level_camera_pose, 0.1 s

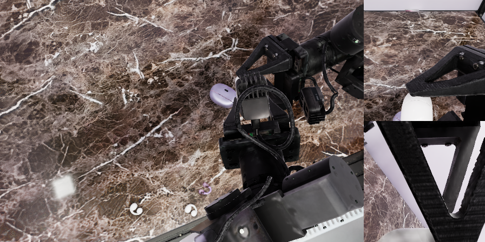R 101 519 151, -89 -6 -45, -18 -86 48, 68. L 101 487 119, -2 45 89, 97 -19 12, 40. Camera 753, 0 98 19, 100 0 0
R525630288411494455482414548068 L525622280498545589597481512040

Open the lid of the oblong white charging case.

R525630288411494455482414548064 L524626280499549587598485510040
